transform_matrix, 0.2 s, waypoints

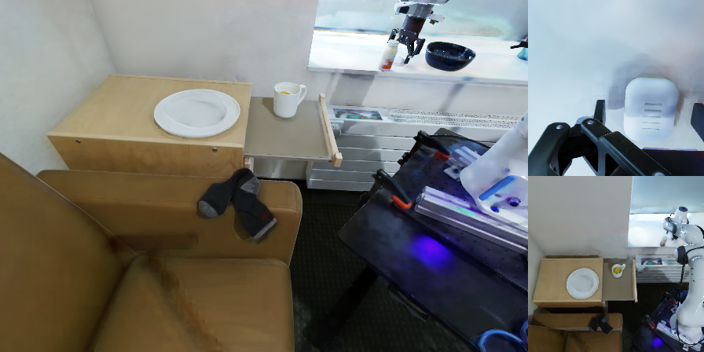R 493 -572 61, 1 0 -100, -97 22 -1, 76. Camera 101 633 468, 47 -51 -72, -69 -72 6
matrix: -0.222 -0.975 0.010 0.493 -0.975 0.222 -0.002 -0.572 0.000 -0.010 -1.000 0.061; gripper: 0.076

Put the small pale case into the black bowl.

matrix: -0.222 -0.975 0.008 0.492 -0.975 0.222 -0.002 -0.570 0.000 -0.008 -1.000 0.062; gripper: 0.075
